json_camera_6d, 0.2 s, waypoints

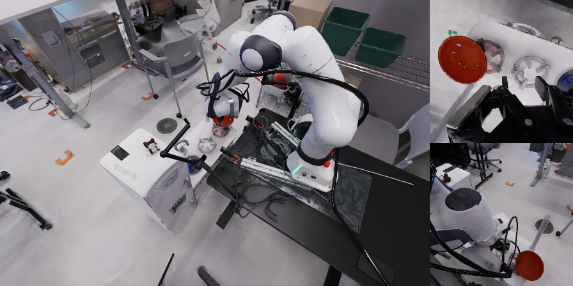R 39 -137 1243, -4 47 88, -28 84 -46, 46. Camera 1172, 0 -58 -81
{"arm": {"position": [0.039, -0.137, 1.243], "rotation": [0.959, 0.268, -0.093, -0.280, 0.843, -0.460], "gripper": 0.046}}

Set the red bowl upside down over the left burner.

{"arm": {"position": [0.033, -0.126, 1.284], "rotation": [0.966, 0.248, -0.071, -0.255, 0.874, -0.414], "gripper": 0.046}}
